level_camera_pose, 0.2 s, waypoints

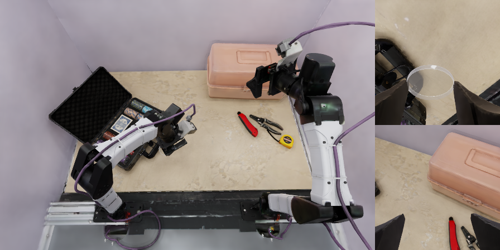R 241 530 461, -40 37 84, 90 1 43, 90. L -101 829 336, 15 98 11, 51 1 -86, 61. Camera 925, -1 88 47, 100 1 0
R560633365460537584590501543090 L475707334515598511551501414061

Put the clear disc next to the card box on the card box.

L464700337514598512551503414020
